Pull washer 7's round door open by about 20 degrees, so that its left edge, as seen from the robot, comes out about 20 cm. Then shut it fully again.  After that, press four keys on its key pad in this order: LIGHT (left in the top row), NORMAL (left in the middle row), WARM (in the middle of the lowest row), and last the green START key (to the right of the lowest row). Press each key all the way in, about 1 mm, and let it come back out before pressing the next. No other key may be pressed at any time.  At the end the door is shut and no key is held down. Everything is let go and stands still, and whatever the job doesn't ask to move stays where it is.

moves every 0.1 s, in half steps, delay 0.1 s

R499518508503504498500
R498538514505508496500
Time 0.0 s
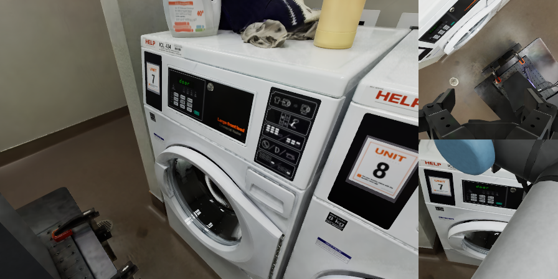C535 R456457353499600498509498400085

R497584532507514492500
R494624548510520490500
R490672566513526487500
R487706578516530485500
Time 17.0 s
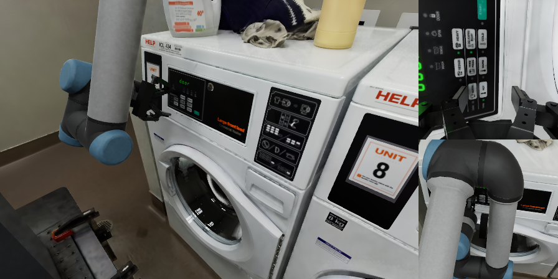C535 R467578414559554560462584461056

R505494504
R505494504
R505494504
R504494502
R504496502
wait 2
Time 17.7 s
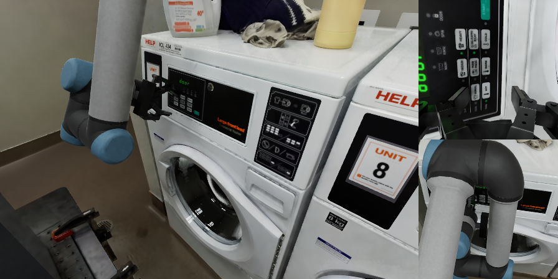C535 R468577415559554560463584461056

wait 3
R489500489
R479498479
R477504477
R476514475
R482526483
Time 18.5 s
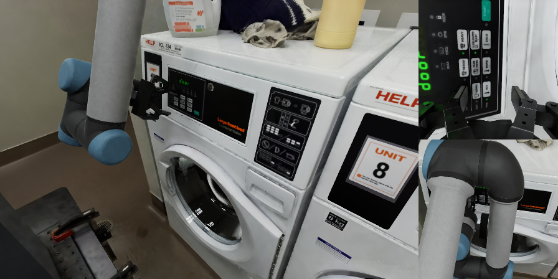C535 R467577414559553560463585462056

R486538488
R494536495
R500530500
R505520506
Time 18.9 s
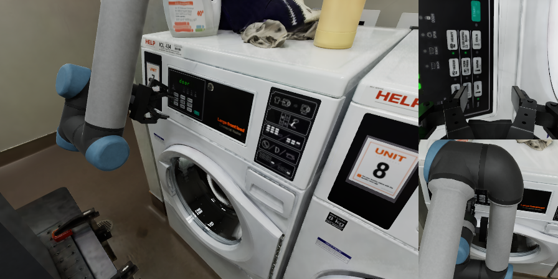C535 R466579413559553560463585462056

R507512510
R507508510
R507506510
R505504506
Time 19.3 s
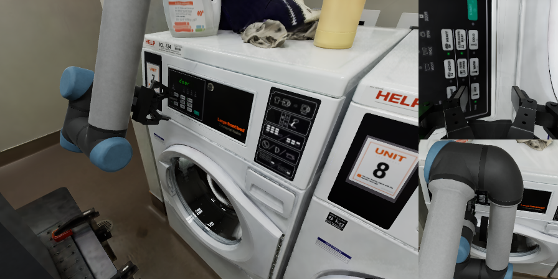C535 R467581414559553560463585462056

R504504505
R501504502
hold
hold
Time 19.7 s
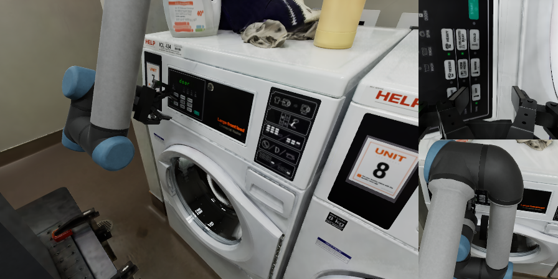C535 R468581414559553560463584461056

hold
R489500489
R480498477
R485500471
R492504463
R510514460
R523522457
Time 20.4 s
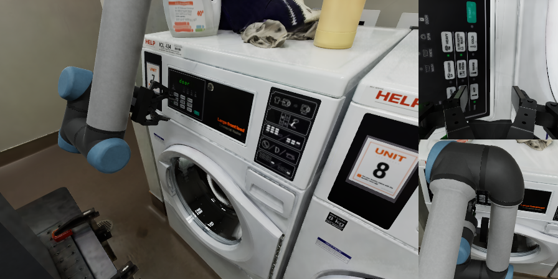C535 R467581412559553560463585462056

R528526458
R530528460
R525522473
R519516485
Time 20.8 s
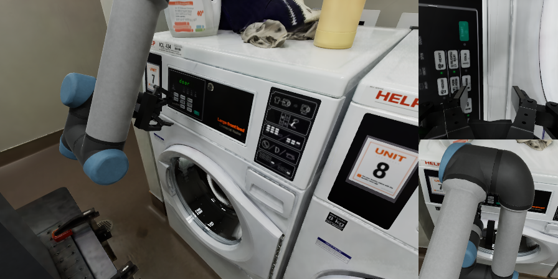C535 R470583407559554560463584461056

R514510499
R512504509
R509504511
R507502512
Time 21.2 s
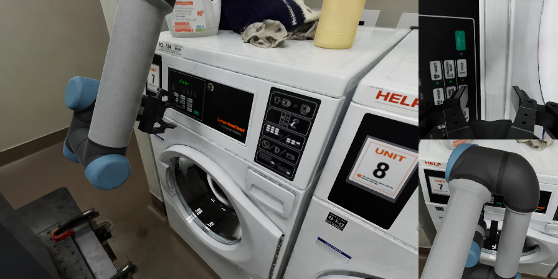C535 R473585407559554560463584461056

R504500509
R503500508
R502500503
hold
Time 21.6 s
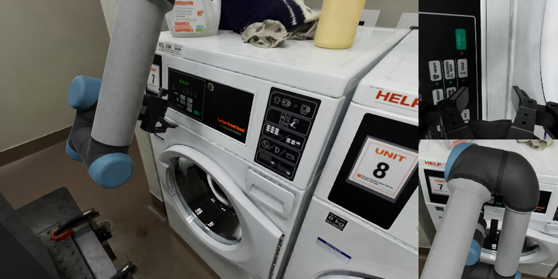C535 R473585408559554560463584461056

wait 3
R493496488
R485494477
R495494464
R506496452
R534500439
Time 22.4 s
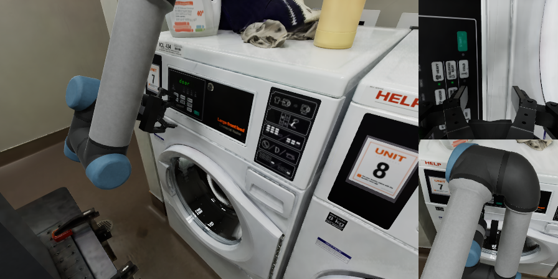C535 R473584406559553560463585461056

R558502428
R567504426
R568504428
R551504448
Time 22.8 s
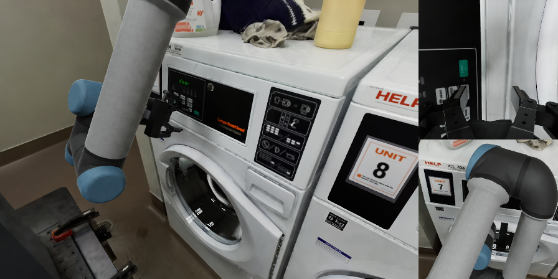C535 R479584399560553560463585462056

R534506469
R518506491
R508508507
R504508512
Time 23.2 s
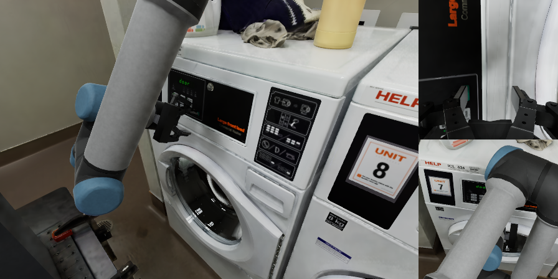C535 R485584394560553560463585461056

R504506515
R503504510
R502502506
hold
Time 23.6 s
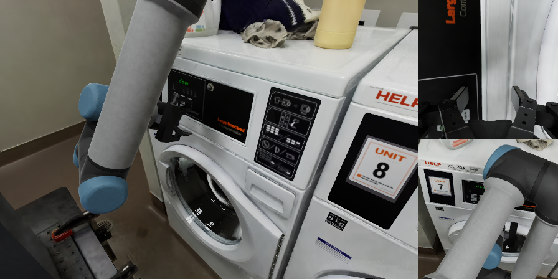C535 R485585396559554560463584461056

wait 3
R483494485
R467490470498500501500
R446480463492500506506
R431476459489498511506
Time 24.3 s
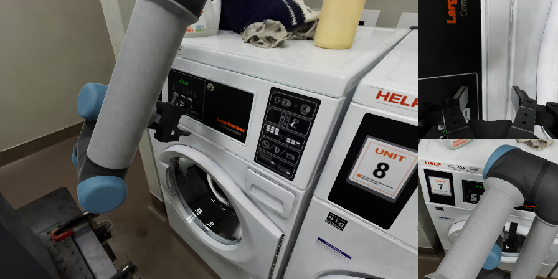C535 R484584395559554560463584461056

R419468466480498520528
R413460476474498525528
R411454482470496530525
R409452486469496531524
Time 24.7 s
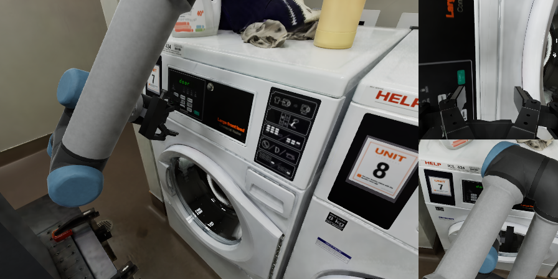C535 R476580391555562556457579455068

R419456486472496529512
R427462487474498525500
R453476491482498516500
R474488492490500507500
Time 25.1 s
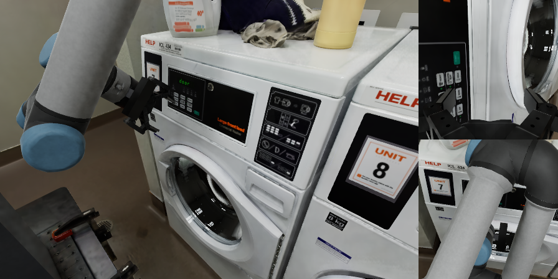C535 R466575390546574549449567446085

R486494495
R495498496
R498500497
hold
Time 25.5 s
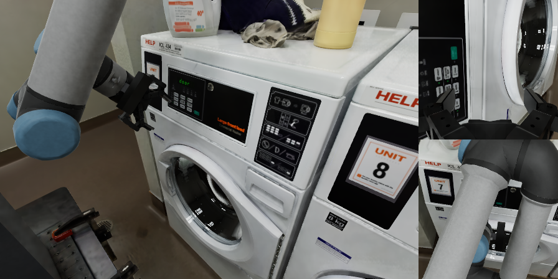C535 R464574389544577547448564444085

hold
hold
R498500497
R498502497
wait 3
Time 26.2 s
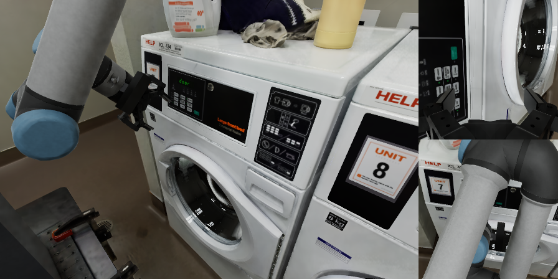C535 R464574389544576547448564444085

hold
hold
hold
hold
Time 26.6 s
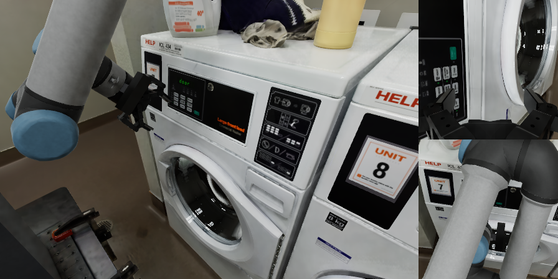C535 R464574389544577547448564444085

hold
hold
hold
hold
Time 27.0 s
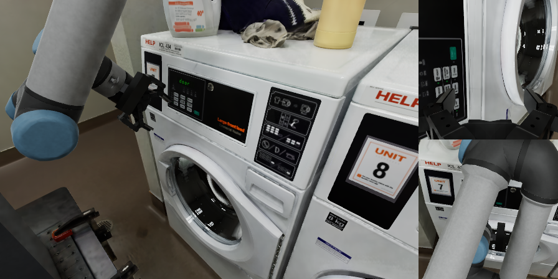C535 R464574389544577547448564444085

hold
hold
hold
hold
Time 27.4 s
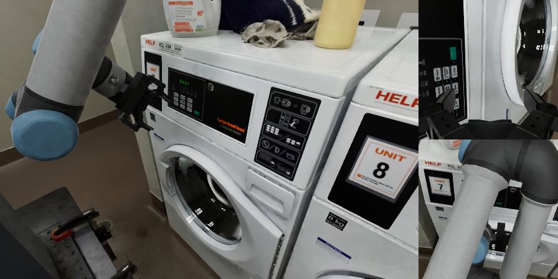C535 R464574389544577547448564444085

done
